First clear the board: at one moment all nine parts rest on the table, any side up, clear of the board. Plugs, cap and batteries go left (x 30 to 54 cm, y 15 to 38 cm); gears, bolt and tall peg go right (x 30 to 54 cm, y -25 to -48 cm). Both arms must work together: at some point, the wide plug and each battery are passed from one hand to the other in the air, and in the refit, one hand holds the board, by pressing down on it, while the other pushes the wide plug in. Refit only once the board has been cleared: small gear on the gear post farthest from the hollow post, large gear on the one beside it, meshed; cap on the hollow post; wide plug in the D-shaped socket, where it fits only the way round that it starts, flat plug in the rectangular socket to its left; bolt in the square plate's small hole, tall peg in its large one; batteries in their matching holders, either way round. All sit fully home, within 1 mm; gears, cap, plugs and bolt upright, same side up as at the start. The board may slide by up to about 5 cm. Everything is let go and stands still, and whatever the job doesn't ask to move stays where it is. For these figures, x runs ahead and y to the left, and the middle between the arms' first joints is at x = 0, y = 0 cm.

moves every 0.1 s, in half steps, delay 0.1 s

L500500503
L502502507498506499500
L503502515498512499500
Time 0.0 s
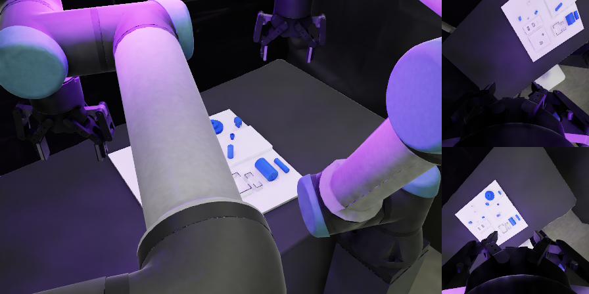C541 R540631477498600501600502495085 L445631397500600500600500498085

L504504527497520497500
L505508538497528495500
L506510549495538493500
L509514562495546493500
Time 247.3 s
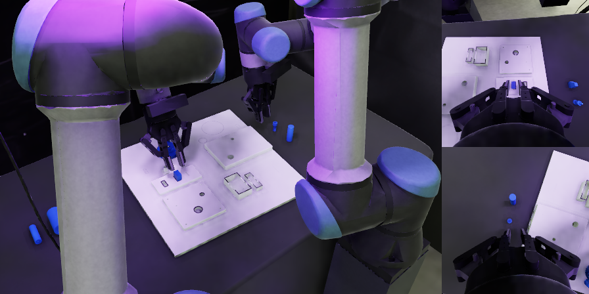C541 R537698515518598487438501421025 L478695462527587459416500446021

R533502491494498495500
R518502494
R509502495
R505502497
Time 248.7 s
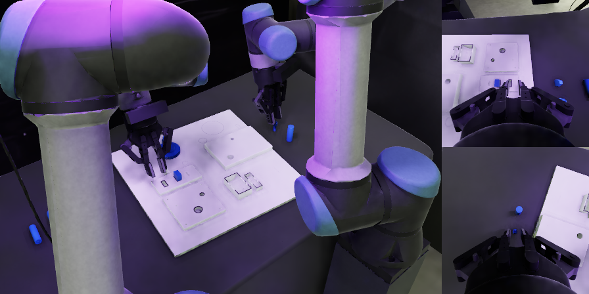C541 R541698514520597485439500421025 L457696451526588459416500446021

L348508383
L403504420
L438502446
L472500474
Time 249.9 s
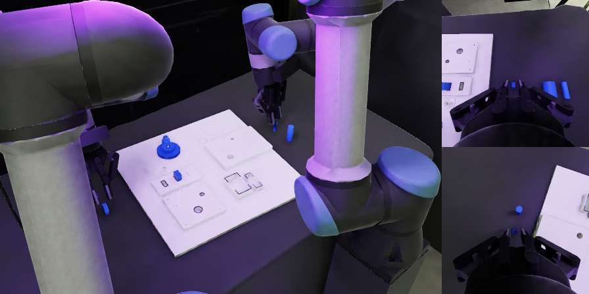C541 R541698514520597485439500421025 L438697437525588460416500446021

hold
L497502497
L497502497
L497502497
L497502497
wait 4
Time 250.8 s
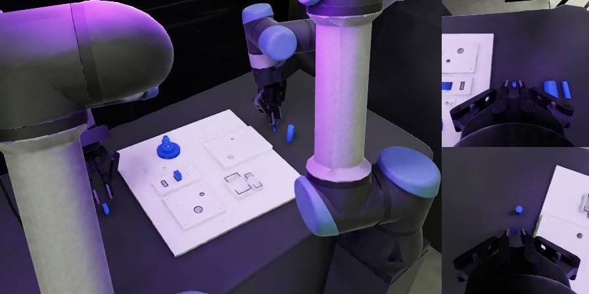C541 R541698514520597485439500421025 L438697437526588460416500446021

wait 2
L500512500497502500500
L500532500
L498542499500504500500
L499536502
L500526500
L501516498
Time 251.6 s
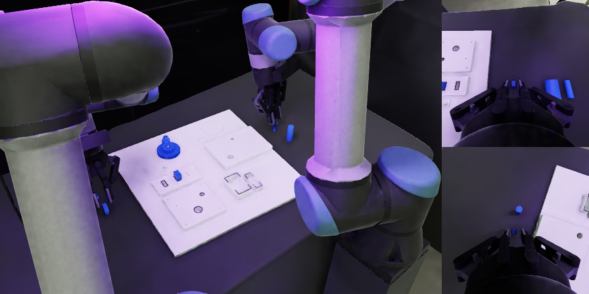C541 R541698514520597485439500421025 L437701437525588459415500448021

L501510498
L503506497
L503504497
hold
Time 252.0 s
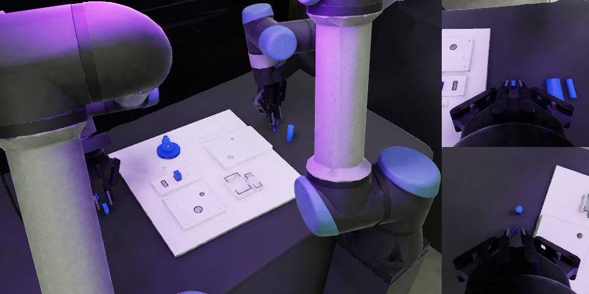C541 R541698514520597485439500421025 L437702437525588460415500448021

hold
hold
hold
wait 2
L499498502500500500479
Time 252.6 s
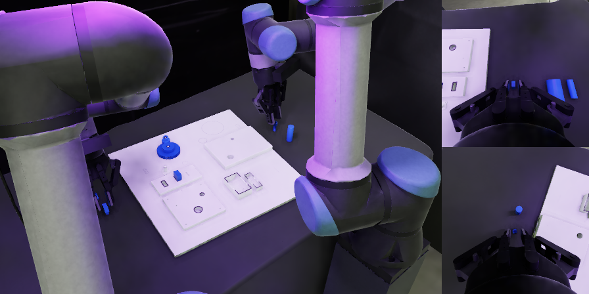C541 R541698514520597485439500421025 L438703437525588459415500448021

L499498502500500500479
L499498502500500500479
hold
L499498502500500500489
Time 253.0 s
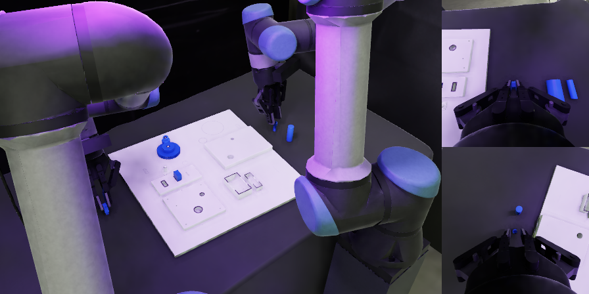C541 R541698514520597485439500421025 L438703437525588459415500448008

L499498502500500500491
L499500502500500500491
L499500502500500500491
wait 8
L500490500
L500482500
L500472500
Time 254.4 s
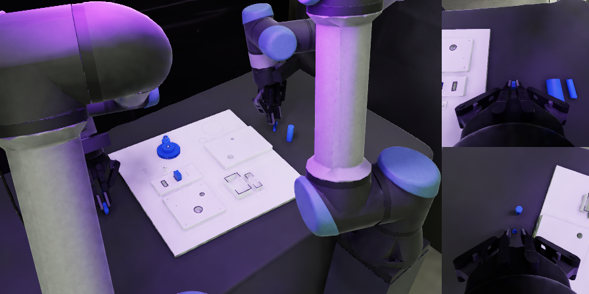C541 R541698514520597485439500421025 L438702437525588459415500448008

L502466501
L502470501
L500476503
L500484503
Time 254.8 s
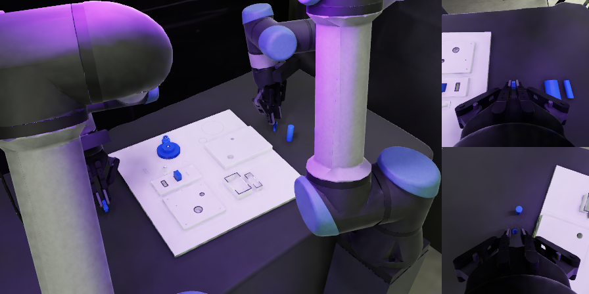C541 R541698514520597485439500421025 L438699436525587458415500448008

L500488503
L500490503
L500492503
L500492503
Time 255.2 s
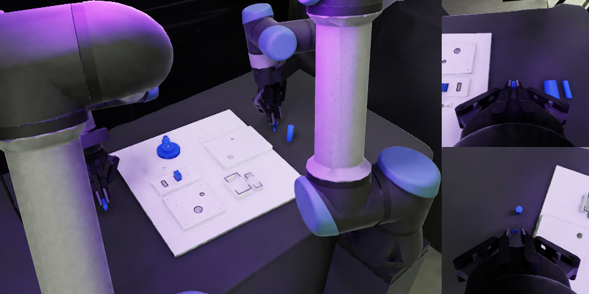C541 R541698514520597485439500421025 L438699437525587459415500448008

L500494503
hold
hold
hold
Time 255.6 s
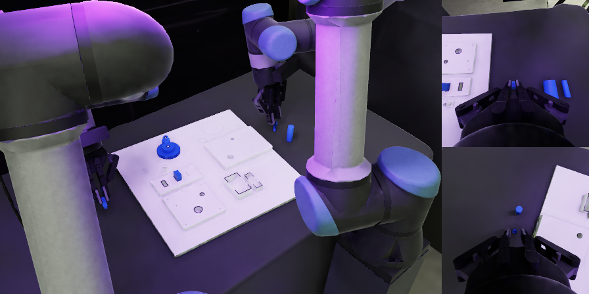C541 R541698514520597485439500421025 L438698437525588459415500448008

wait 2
L537502528
L625498587500496500491
L715492636
L698494622
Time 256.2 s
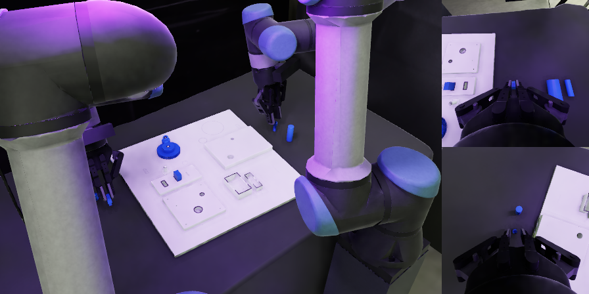C541 R541698514520597485439500421025 L445697443525588460415500448008

L700494610
L639498570
L591502544
L551504524
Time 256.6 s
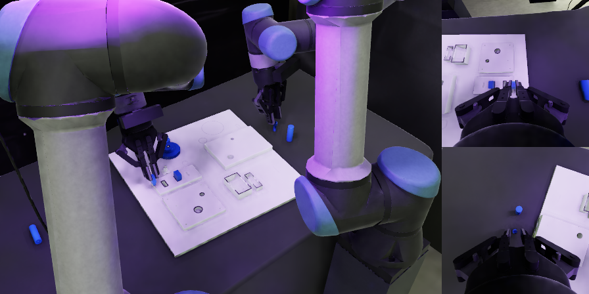C541 R541698514520597485439500421025 L467696455525588460415500447008

L525506510
L512506505
L504506501
L503506500
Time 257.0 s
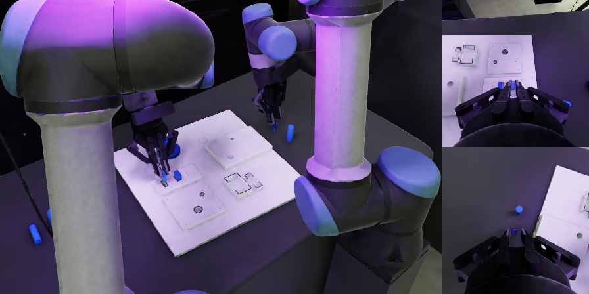C541 R541698514520597485439500421025 L470696457525588460415500447008

L500504500
hold
hold
hold
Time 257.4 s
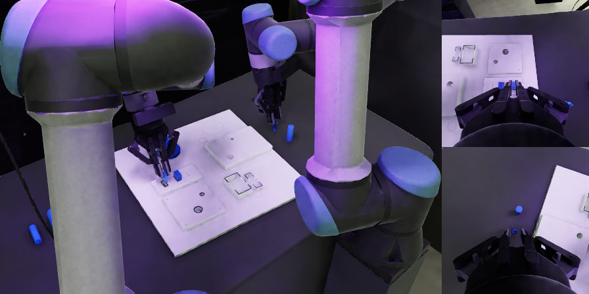C541 R541698514520597485439500421025 L470697457526588460415500447008

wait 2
L498500499
L497502497
L497504497
L497506497502498501491
L498506496
L500508497
L500508497
L500508497
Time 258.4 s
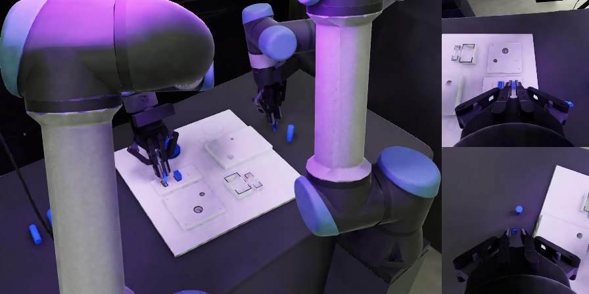C541 R541698514520597485439500421025 L470697457526588460416500446008

L500508497
L499506494
L499506494
L499504494
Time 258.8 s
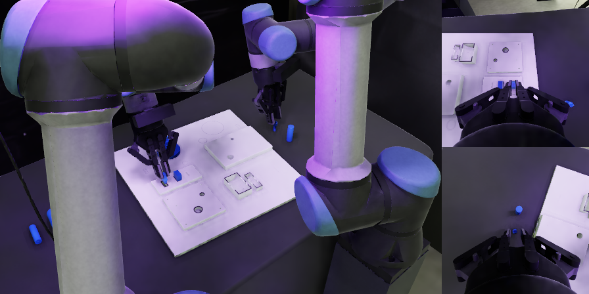C541 R541698514520597485439500421025 L470698457526588461416500446008

L499504494
L501504496
L500502497
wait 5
L502500501
hold
hold
hold
hold
L502502501
hold
hold
L502504501
L502506501
L500506500
L500506500
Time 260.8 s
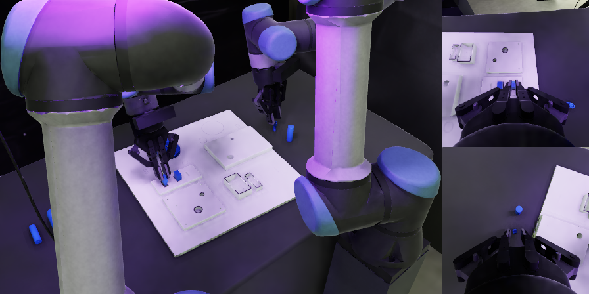C541 R541698514520597485439500421025 L470699457525588460416500446008

L501508498
L500506497
L500506497
L500506497
L500506497
L500506497
L500506497
L500506497
L500506497
L500506497
L500506497
L500506497
L500506497
L500506497
L500506497
L500504497
hold
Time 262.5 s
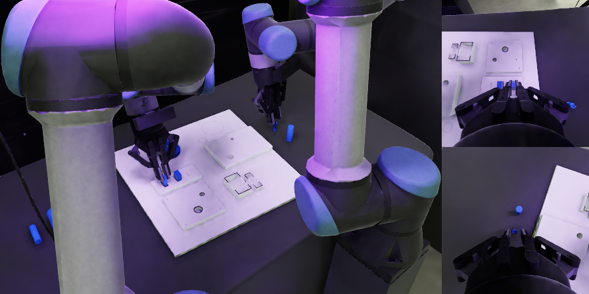C541 R541698514520597485439500421025 L470699457525588461416500446008

L498500496
L498500496
L498498496
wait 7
L500500500
L500502500
L500504500
L500506503
L500506503
L500508503
L500510503
L500512503
L500512503
L500512503
L500514503
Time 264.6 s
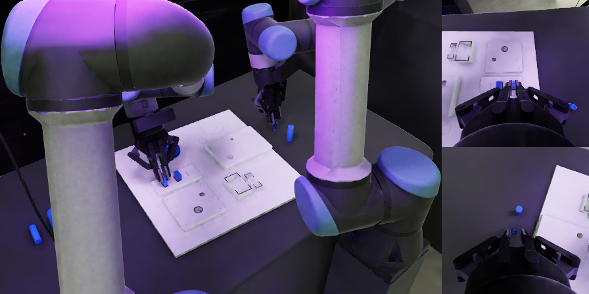C541 R541698514520597485439500421025 L470700456526588460416500446008

L502512501
L502510501
L500508500
L500508500
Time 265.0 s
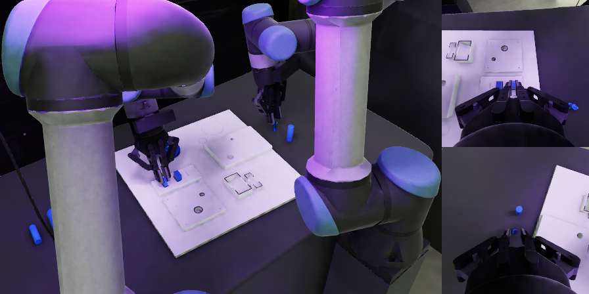C541 R541698514520597485439500421025 L470701456526588461416500446008

L500508500
L500506500
L500506500
L500504500
L500504500
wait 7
L500502500
L500500500
L500500500498500499514
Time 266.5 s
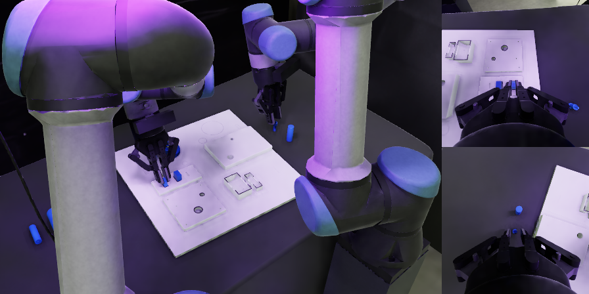C541 R541698514520597485439500421025 L470701456526588461416500446008

L500500500498500499510
L500500500498500499510
L500500500500500500510
L500500503500500500506
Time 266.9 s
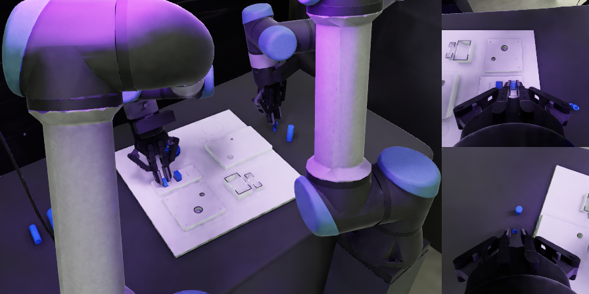C541 R541698514520597485439500421025 L470701456526588460416500446020

hold
hold
hold
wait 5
L500490500
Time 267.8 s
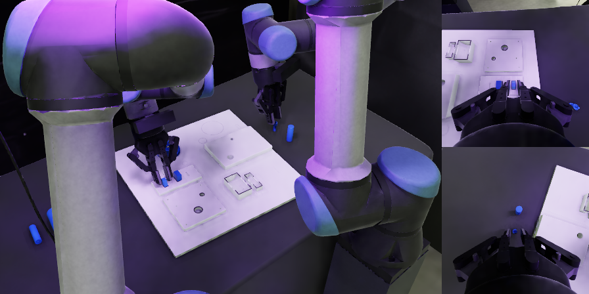C541 R541698514520597485439500421025 L470701456526588460416500446018

L500482500
L501474498500500500507
L501466498500500500507
L500462500500500500507
L500460500500500500507
L500468500
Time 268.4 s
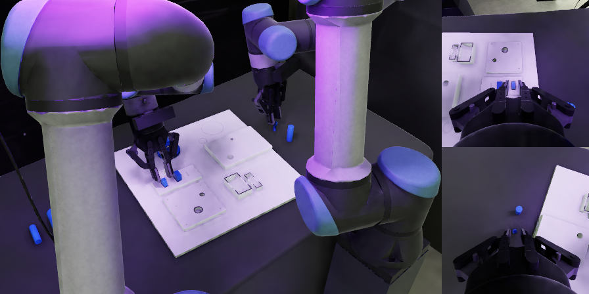C541 R541698514520597485439500421025 L470698456526588460416500446025

L500476500
L500484500
L500490500
L500494500
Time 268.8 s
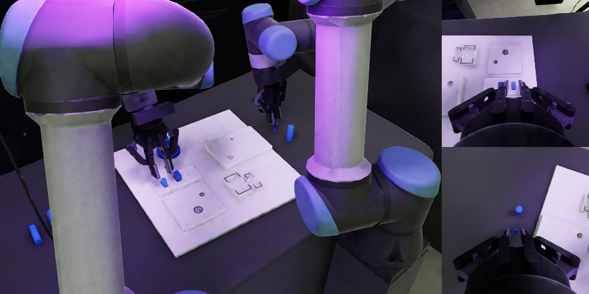C541 R541698514520597485439500421025 L470695456526588460416500446025

hold
hold
hold
hold
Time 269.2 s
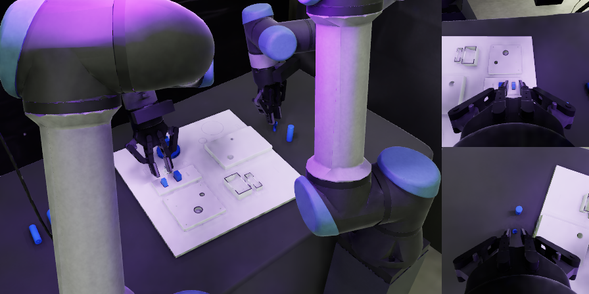C541 R541698514520597485439500421025 L470695456526588460416500446025

hold
L449508496
L333520479
L222530450
L245528451
L305524456
L332522449
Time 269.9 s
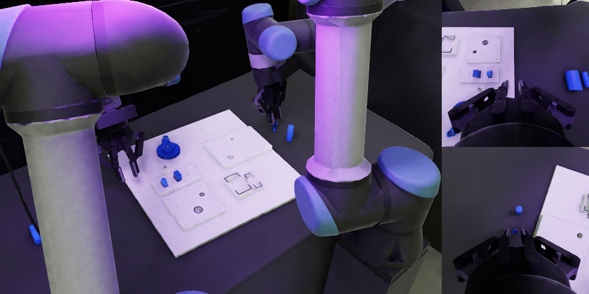C541 R541698514520597485439500421025 L446697453526588461416500446025

L390516464
L424512473
L456510482
L478508489
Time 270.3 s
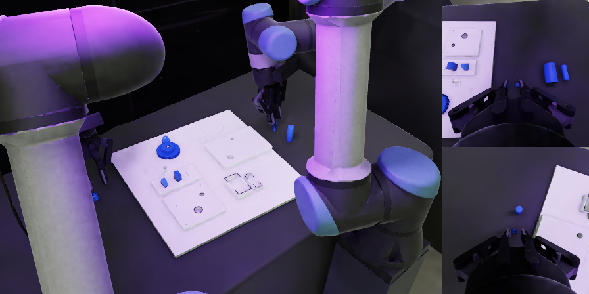C541 R541698514520597485439500421025 L430698449526588461416500446025

L489506494
L495506496
L498504499
hold
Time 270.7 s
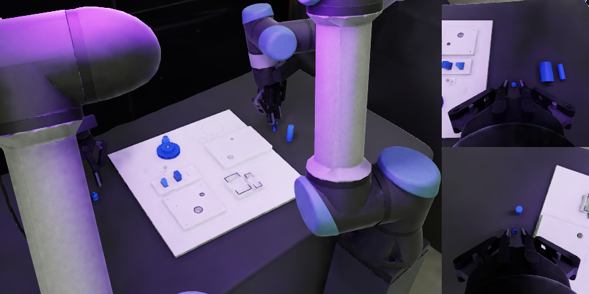C541 R541698514520597485439500421025 L429699448526588460416500446025

hold
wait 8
L500510500
L501534498
L501544498
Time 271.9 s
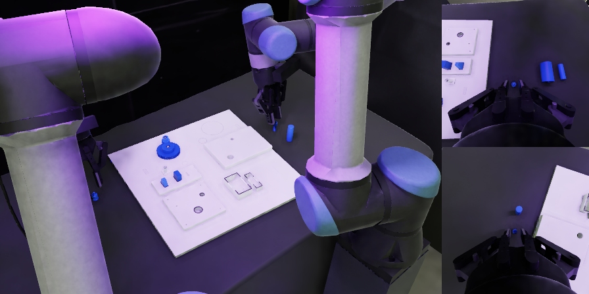C541 R541698514520597485439500421025 L429699448526588460416500446025

L501542496
L501532496
L501522496
L501514496
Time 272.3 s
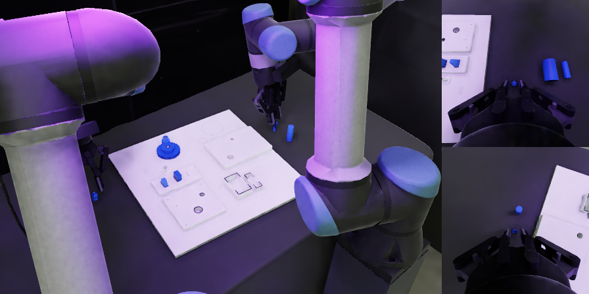C541 R541698514520597485439500421025 L429703448526588461416500446025

L501510496
L501506496
L500504497
hold
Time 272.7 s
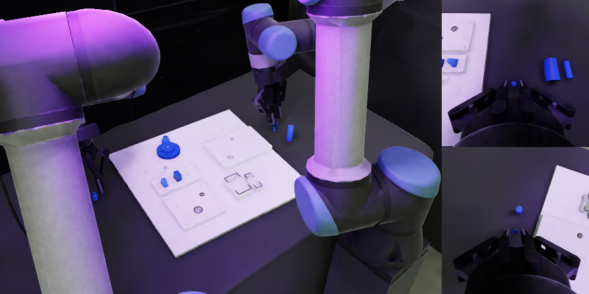C541 R541698514520597485439500421025 L429705448526588460416500446025

hold
hold
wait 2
L500498500500500500475
L500498500500500500475
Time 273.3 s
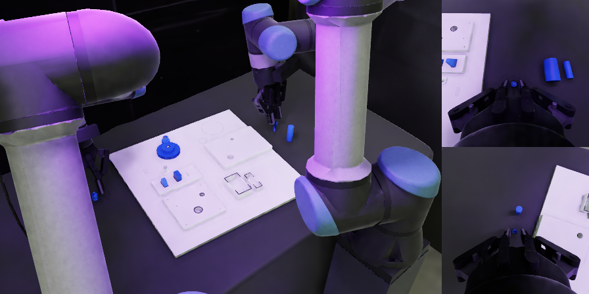C541 R541698514520597485439500421025 L429705448526588460416500446025

L500498500500500500475
hold
L499498502500500500485
L499498502500500500488
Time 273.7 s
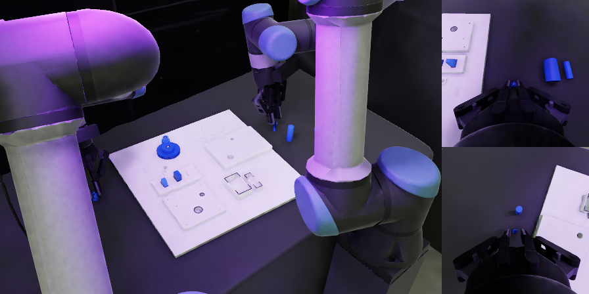C541 R541698514520597485439500421025 L429705447526588460416500446012

L499498502500500500488
L499498502500500500488
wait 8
L500494500
L500488500
L500480500
L500474500
L500476500
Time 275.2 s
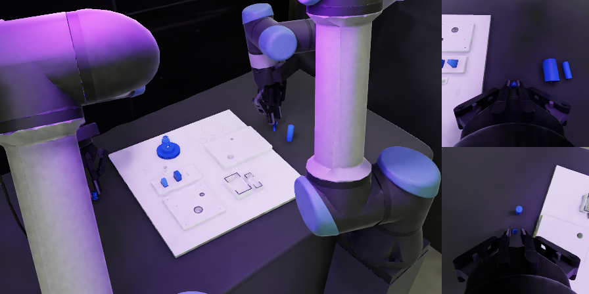C541 R541698514520597485439500421025 L429704447526588459416500446012

L502482501
L502486501
L500490503
L500492503
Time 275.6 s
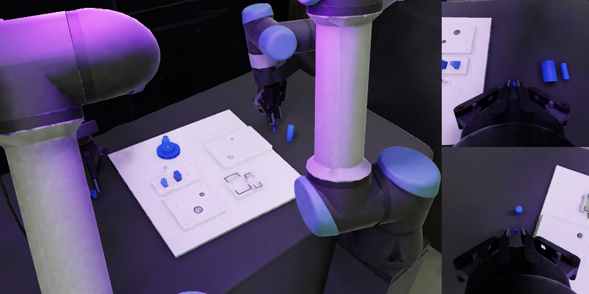C541 R541698514520597485439500421025 L429702447526587459416500446012

L500494503
L500494503
L500496500
L500498500
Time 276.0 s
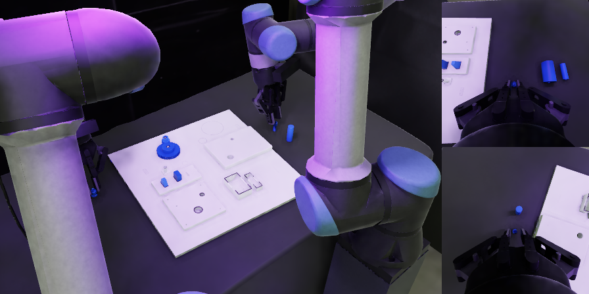C541 R541698514520597485439500421025 L429701448526588460416500446012

hold
hold
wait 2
L547496534
L653484600
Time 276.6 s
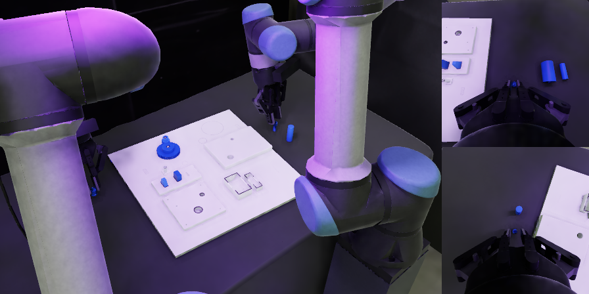C541 R541698514520597485439500421025 L429701448526588460416500446012

L765470653
L745474640
L693480602
L672484577
